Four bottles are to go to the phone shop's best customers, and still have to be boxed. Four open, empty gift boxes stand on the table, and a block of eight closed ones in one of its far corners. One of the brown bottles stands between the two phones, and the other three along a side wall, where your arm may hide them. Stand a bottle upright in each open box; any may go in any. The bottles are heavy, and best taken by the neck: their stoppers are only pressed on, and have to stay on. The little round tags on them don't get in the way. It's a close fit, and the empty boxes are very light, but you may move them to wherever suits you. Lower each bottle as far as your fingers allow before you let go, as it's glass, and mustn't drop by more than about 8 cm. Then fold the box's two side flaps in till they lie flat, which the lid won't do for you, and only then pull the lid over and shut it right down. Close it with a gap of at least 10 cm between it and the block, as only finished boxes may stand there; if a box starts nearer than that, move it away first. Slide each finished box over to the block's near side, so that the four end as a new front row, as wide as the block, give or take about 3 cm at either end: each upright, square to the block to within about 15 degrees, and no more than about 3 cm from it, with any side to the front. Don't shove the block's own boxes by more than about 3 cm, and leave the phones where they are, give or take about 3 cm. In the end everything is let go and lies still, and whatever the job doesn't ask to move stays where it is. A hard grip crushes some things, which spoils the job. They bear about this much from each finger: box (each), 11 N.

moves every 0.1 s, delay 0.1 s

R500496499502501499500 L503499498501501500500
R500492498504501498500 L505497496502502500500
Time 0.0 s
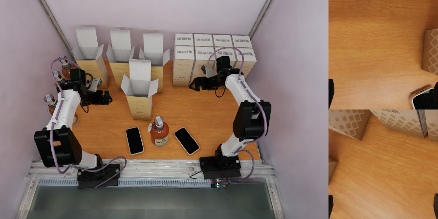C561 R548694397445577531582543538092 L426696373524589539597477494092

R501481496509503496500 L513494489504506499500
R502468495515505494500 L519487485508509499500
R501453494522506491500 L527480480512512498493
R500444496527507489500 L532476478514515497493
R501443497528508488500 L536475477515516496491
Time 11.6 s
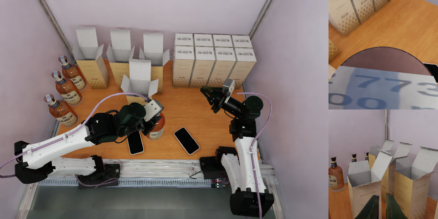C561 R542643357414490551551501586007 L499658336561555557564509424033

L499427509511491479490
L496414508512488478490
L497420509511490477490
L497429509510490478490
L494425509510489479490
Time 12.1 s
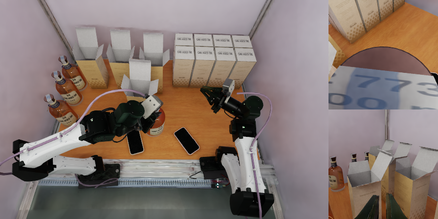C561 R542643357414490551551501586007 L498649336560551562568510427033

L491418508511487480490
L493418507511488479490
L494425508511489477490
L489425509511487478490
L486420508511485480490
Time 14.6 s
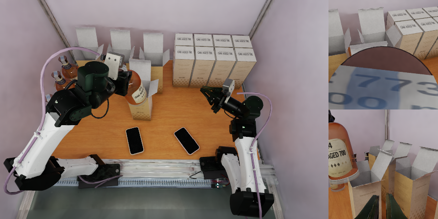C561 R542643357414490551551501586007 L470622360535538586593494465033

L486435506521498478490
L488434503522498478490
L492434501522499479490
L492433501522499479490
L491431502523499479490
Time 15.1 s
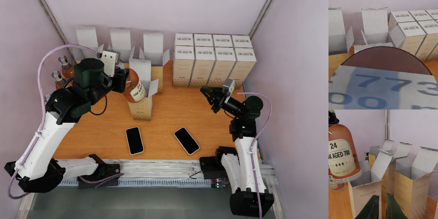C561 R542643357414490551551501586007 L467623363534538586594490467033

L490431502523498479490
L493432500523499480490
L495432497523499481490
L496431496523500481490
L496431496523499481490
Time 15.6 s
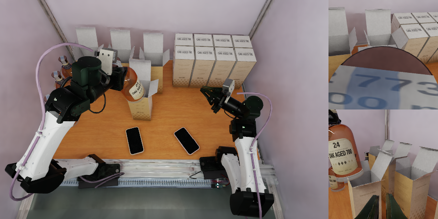C561 R542643357414490551551501586007 L465623365534538586594488468033

L496431496523499481490
L495431496523499481490
L496433497523499482490
L497438498521499483490
L500446502519499486490
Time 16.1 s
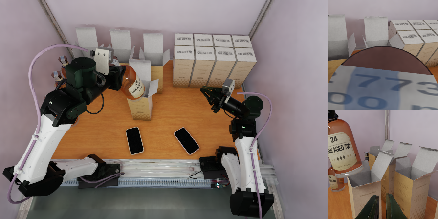C561 R542643357414490551551501586007 L464618363536531588593485467033

L503456505515500489490
L505464507513500491490
L504471507511500493490
L505477507509500494490
L504483506506500496490
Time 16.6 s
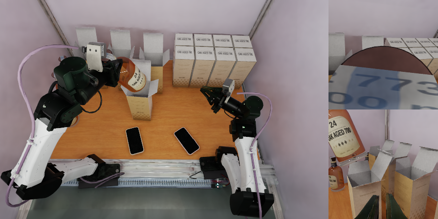C561 R542643357414490551551501586007 L463610362537519591592481466033

L503488505505500497490
L502491503504500498490
L501491501504500497490
L500491500504500498490
L500492500503500498490
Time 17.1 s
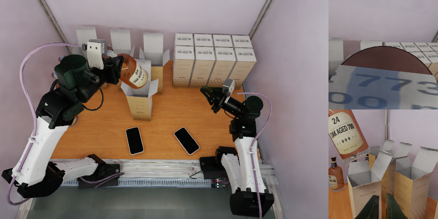C561 R542643357414490551551501586007 L464608364537517591592481466033

L500492500503500498490
L500492500503500498490
L503495501503502498490
L506498502503503498490
L509502507504504498490
L512507513504505498490
L513515517504504498490
L512519520504504499490
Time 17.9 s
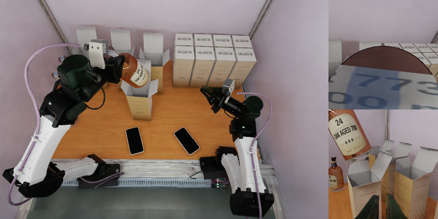C561 R542643357414490551551501586007 L465610366538516591592480465033

L510521518504503499490
L507519514505502499490
L505518507505502499490
L503517501505502499490
L499518492503503501490
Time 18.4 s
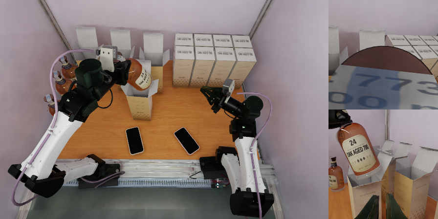C561 R542643357414490551551501586007 L468624373538520590592480466033

L495520487501504503490
L489519485499503505490
L485521485496502507490
L486523489493499511490
L487524492490498515490
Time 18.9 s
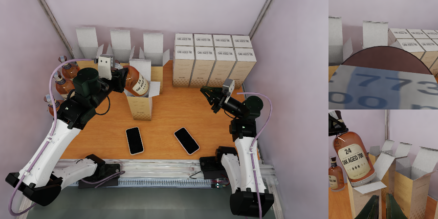C561 R542643357414490551551501586007 L464629370538521590592481466033

R504501501499500498500 L495522496488498517490
R508503502498501497500 L500517498486499519490
R518506504495503493500 L506510503488499517490
R525507506492505489500 L510508503489500516490
R528506506491505486500 L511510503490501514490
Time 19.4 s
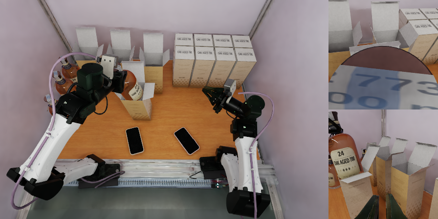C561 R546645359416495554554501584007 L463633370532538587595490470033

R527509504489503486500 L510511503491501514490
R519515501489500489500 L510511505494501511490
R512517497490498492500 L511510506496501509490
R502514493493496496500 L512515505497501508490
R498506491497496498500 L512518504498501507490
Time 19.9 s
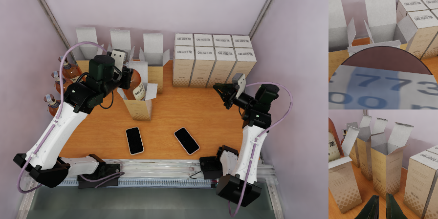C561 R557647363422513562562501578007 L469634373530545584595495469033

R496500492500496499500 L510523503498501507490
R496495493501497500500 L509528504498501506490
R496493494502497500500 L507539505498501506490
R497492495502497501500 L505547504497500506490
R497492496502497500500 L503552501498501506490
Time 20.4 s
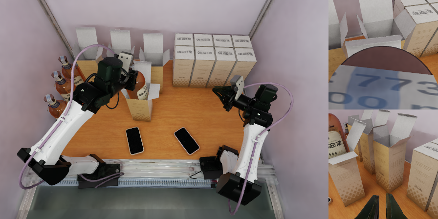C561 R556649362422516560561502579007 L473641375530547583595496468033

R498493497 L501549497500501504490
R499497498 L498542496502499502490
R500500500 L496537496504498501490
R501503502 L493533489503496501490
R501503502 L490533482501494502490
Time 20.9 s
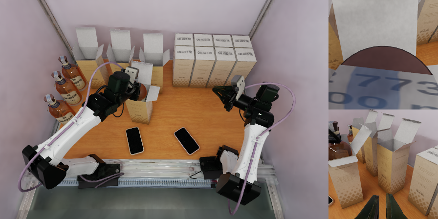C561 R556647360420515558559500581007 L473661376529551581595498468033

R501502502 L490526471499493503490
L491520464499493504490
L501512470500493503490
L508509477500493502490
L518510492499492503490
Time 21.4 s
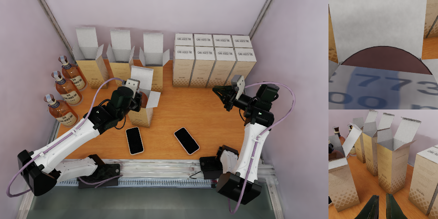C561 R556647361420515558559501581007 L475666366528548583595497470033

L526511503498492504490
L518511508498493505490
L521503512500493504490
L521496514501493503490
L526493517502493504490
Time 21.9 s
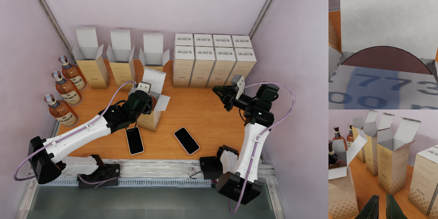C561 R556647361420515558559501581007 L486671367525551582596497473033

L529497516501494504490
L520501511501495505490
L513503508500495505490
L508502507500495506490
L506501506500495506490
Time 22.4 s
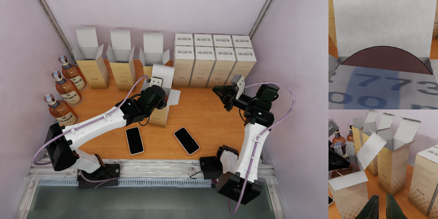C561 R556647361420515558559501581007 L498670373524551582597496474033

L504502504500496506490
L500503501500496506490
L497506499500497507490
L498507499499497507490
L499508499499498507490
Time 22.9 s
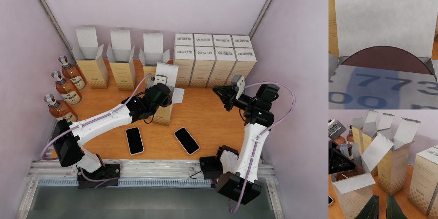C561 R556647361420515558559500581007 L502671375524552582597496475033

L498506499499498506490
L496506498499498507490
L495506497500498507490
L494505497500498507490
L494505497500498507490
L494505497500498507490
L494505497500498507490
L494505497500498507490
L494504497500498507490
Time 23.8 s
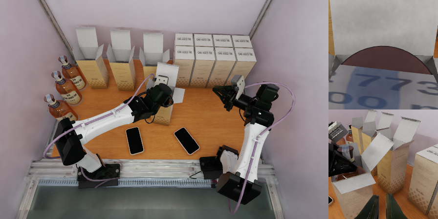C561 R556647361420515559559501580007 L503672375523553582597497475033

L493504498499498506490
L493503499499498505490
L494502500500499504490
L495501500
L497501500
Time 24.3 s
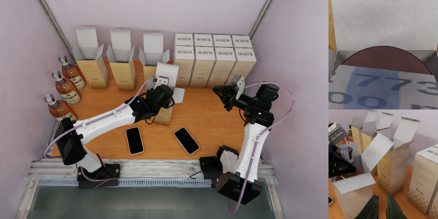C561 R556647361420515559559501580007 L502673375520554582597501476033

L498501500
hold
hold
hold
hold
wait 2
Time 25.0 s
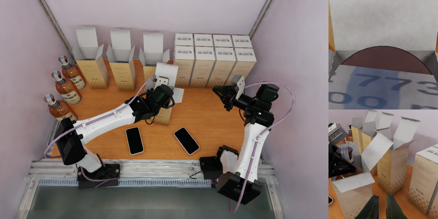C561 R556647361420515559559501580007 L502673375519554582597502476033

hold
hold
L499501500499499500524
L499501500500499500524
L499501500500500500522
L499512495496502502500
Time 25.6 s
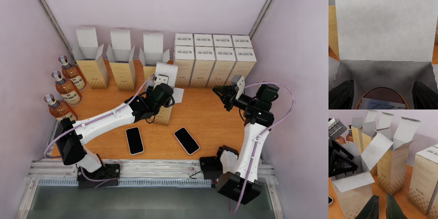C561 R556647361420515559559501580007 L502668376519549585598500479055

L499524493492503505500
L500528493492503507500
L500527493492503506500
L499523491493503506500
L499519490494502505500
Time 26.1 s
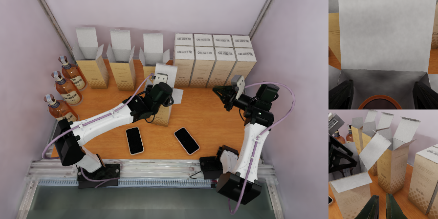C561 R556647361420515559559501580007 L501667376519549585598499478055

L497509484496501503500
L496499479497501502500
L493490471
L487481467
L480476468502501498494
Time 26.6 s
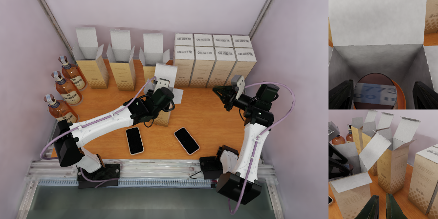C561 R556647361420515559559501580007 L502671369521555581596503474055

L474476472503503497494
L466481480504508497485
L462487484504513498489
L463491488505520499481
L466490492506524498487
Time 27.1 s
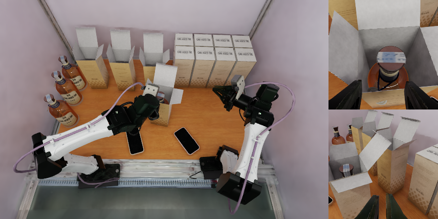C561 R556647361420515559559501580007 L491664358529552580594500465038

L483490495505520498491
L490490494505522497487
L495492493505522498488
L491496493504521498492
L494492494505517498500
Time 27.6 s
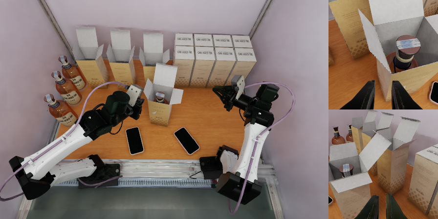C561 R556647361420515559559501580007 L479662356545549575586500448016

L499490493505516497492
L501494494504515498492
L498497496503513498500
L497495496503512498500
L498495495503512498500
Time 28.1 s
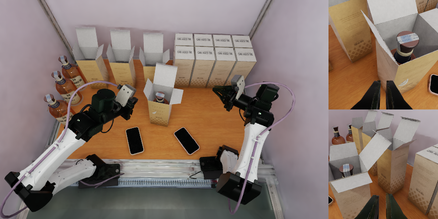C561 R556647361420515559559501580007 L474660355555546570578500438005

L501496495503510498500
L500498495502509499500
L499499495502509499500
L498499496502508499500
L500499496501506499500
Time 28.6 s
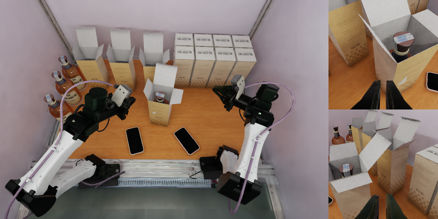C561 R556647361420515559559501580007 L473659354561543566573500432005

L503500496501505500500
L504501497500504500500
L503500499500503500500
L503500499500503499500
L502500500
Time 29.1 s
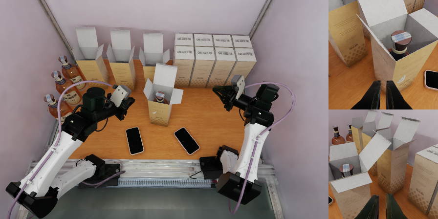C561 R556647361420515559559501580007 L473659353564543564571500430005

hold
hold
hold
hold
hold
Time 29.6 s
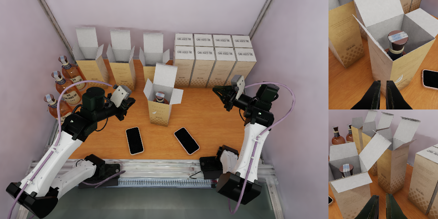C561 R556647361420515559559501580007 L473659353565543563570499428005

hold
L500498501
L500498501
hold
hold
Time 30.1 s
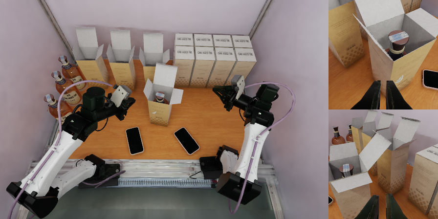C561 R556647361420515559559501580007 L473659353565543563570499428005

hold
hold
R501504504498505499500 L502502500500504502500
R503507508496509498500 L505505500500509503500
R500515510493514495500 L506509508498515506500
R496519511492517493500 L507511514497519507500
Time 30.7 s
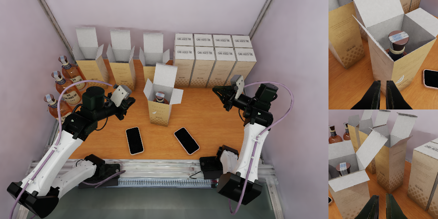C561 R556650362423518561562504578007 L473660354566543561568501426005

R491525510491520490500 L508511523495521508500
R491529511489523489500 L509508526495524508500
R492532512488525489500 L509505527495524508500
R494532514488527489500 L508503527496524508500
R495533515489528489500 L511503522495519507500
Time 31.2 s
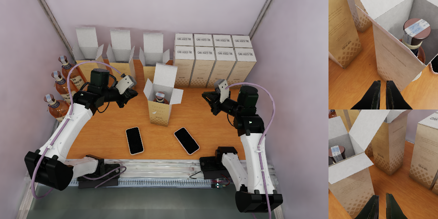C561 R546661361433536564571507570007 L474667369570556544553500415005

R495530514490528488500 L513504517494514507500
R494527516492527489500 L522494506495508504500
R492527517492526490500 L531483500497504502500
R488522517494523492500 L538477492500502500500
R483515516496520494500 L541476490500500499500
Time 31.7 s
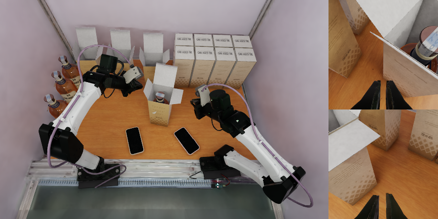C561 R536676361451558565582504557007 L480668377572562533541501409005

R479504515499516496500 L535486492500498499500
R476492515501512497500 L532492495500497498500
R477468515504509500500 L525502498501498498500
R479451514506507502500 L519511499
R481442513506506503500 L511521498499499500500
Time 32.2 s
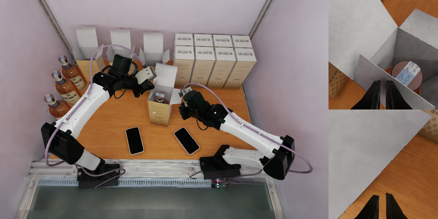C561 R525683363465570563587499549007 L493664374574560532538503408005

R483443512506505503500 L506524497
R490458509504504501500 L505515497
R486466509505504502500 L503511496498500500500
R479470511506504504500 L501512492496500501500
R473476512506503505500 L500512491495500502500
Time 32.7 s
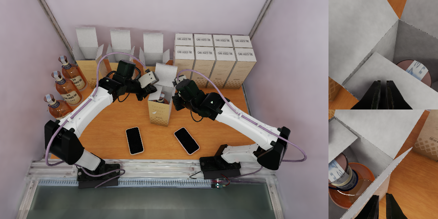C561 R517669367464567565588500548007 L495671375574559533538504408005

R471482513507502506500 L499512490494500502500
R479491511507502506500 L499512490493499503500
R484494510507502506500 L499512490493499503500
R490493508507502506500 L499512490493499503500
R494499507506503504500 L499512490493499503500
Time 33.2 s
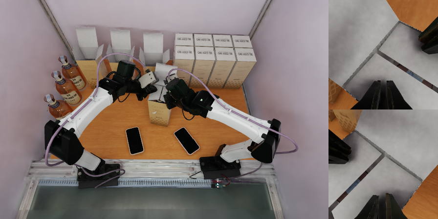C561 R509670368462566565587501549007 L496671375574558533538504408005

R496501506505502503500 L498512490494500503500
R498504504504502502500 L498512490494500503500
R500507502503502501500 L498511491494500503500
R503510500501502499500 L498511492495500503500
R505512498499501497500 L498511493495500503500
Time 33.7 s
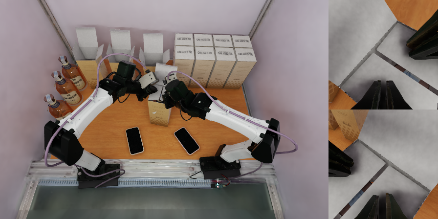C561 R507670370460561569587503548007 L496671374574558533539503408005

R507515497498501495500 L498510494495500503500
R507516496498501494500 L498510494496500503500
R507516496498501494500 L498510495496500503500
R507516496497501494500 L497510495496500503500
R507516496497501494500 L497510495495500503500
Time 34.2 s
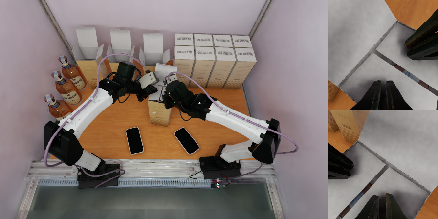C561 R506670370460559569588503548007 L496671374574558533539503408005

R507516496497501494500 L498510494495500503500
R507516496497501494500 L497510495495500503500
R507516496497501494500 L498510495496500503500
R507516496497501494500 L498510495496501503500
R507516496497501494500 L497510495496501503500
R508510496497501494500 L496507492494501503500
R508504496496501494500 L495505489492501504500
R511492496497499495500 L494492490494500501519
R515481497498498495500 L494479490496499498519
R520475501503495499500 L490471489501496493533
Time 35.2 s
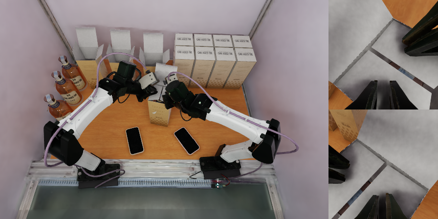C561 R507670369461561569588502548007 L496671372574560530538500407017

R525470505507492503500 L485463489506493488521
R530472509513487509500 L480464485512492482530
R532478510518483512500 L478464485517491477518
R526483514521480514500 L483470492521492473520
R517481518523477515500 L491469499524494471509
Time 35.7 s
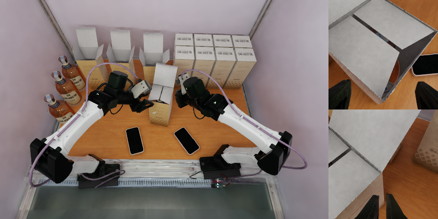C561 R522671372456560567584502554007 L488673361575556534545494411062

R505478525523477516500 L501475509526496471506
R499477529524477515500 L507480516527498472500
R494478532523477515500 L512483522526498475500
R492480535523478514500 L515483525525498477500
R490482536522480513500 L519479526523499481500
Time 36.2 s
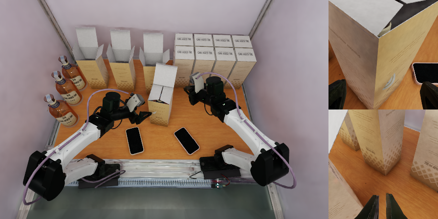C561 R530677382438546564574507566007 L486685358581538544551492414069

R488480534522482512500 L521478524521499484500
R480475529522485510500 L519472520520500487500
R474471526521487509500 L516469517518500489500
R465469521519491507500 L510467514516500491500
R459466519517494506500 L506468512514500492500
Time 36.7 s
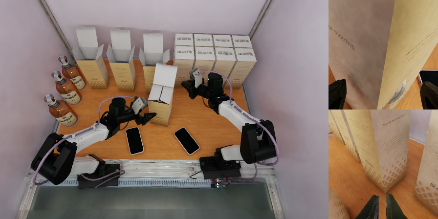C561 R527683394426534558564510576007 L491693362584530546550493414069

R458455514516496505500 L504468511513500493500
R464445515515499504500 L504469510513500493500
R479434510512502502500 L503470510512500493500
R488431502507503500500 L503470511512500493500
R496437489502503496500 L503470511512500493500
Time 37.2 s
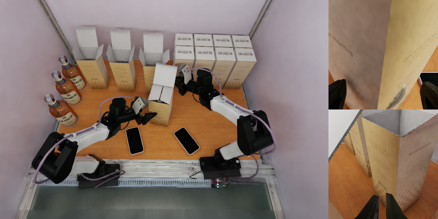C561 R513676395421529554558505582007 L492693362584529546550493414069

R500439477499503493500 L504470510512500493500
R500446467498502491500 L504470509512500494500
R498455463496502490500 L504473508510500494500
R498471460495502489500 L503476507509500495500
R499481460495503488500 L503478506508501496500
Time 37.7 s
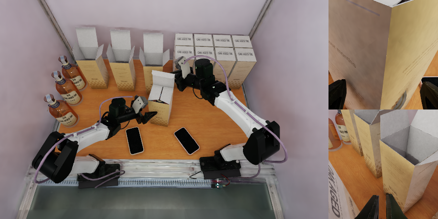C561 R510660387425539553559504581007 L492690363584525547550496413069

R500488461496505489500 L503482505506501497500
R499488462497508491500 L502485504505501497500
R498490467498511494500 L502489502504501498500
R496490472499514495500 L501494500503501499500
R496493481501516497500 L501497498502501499500
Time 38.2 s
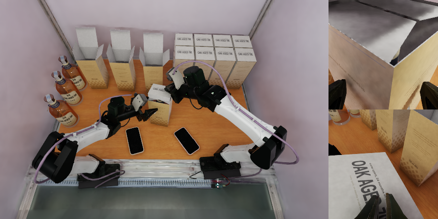C561 R506664369433557547559503580007 L493685365585519549550499413069

R495495488501517499500 L501497497503502499500
R497498495503517501500 L498503497504502498500
R498503499503517502500 L496510495504502498500
R498509502504515503500 L494524495504501498500
R497508505504513504500 L492537494
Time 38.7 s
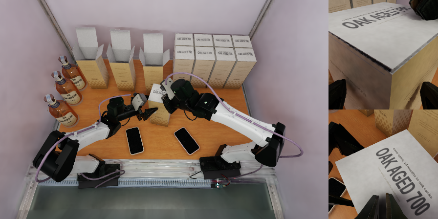C561 R503669361443563553569501572007 L493683365586514549549502413069

R498507505504510503500 L493549494501499501500
R500509503502507501500 L493555495
R502509502501505499500 L494554496
R503510501500504498500 L494548496
R504510500499503497500 L494535495
